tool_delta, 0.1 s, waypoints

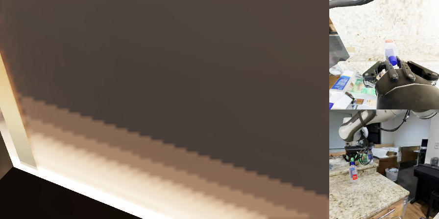R -238 652 859, -21 97 11, -42 1 -91, 31. Camera 849, 0 66 75, 100 0 0

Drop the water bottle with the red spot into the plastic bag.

R504499496499499499470
